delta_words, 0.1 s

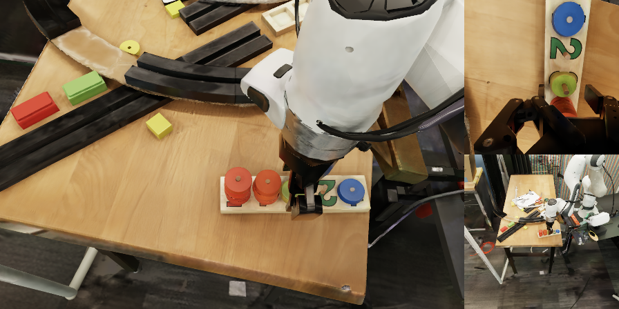R 86 507 208, -2 100 0, 1 0 -100, 53. Camera 544, 0 89 46, 100 0 0

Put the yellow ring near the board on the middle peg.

R left 6 up 50 away 1 tipright 1 open 1
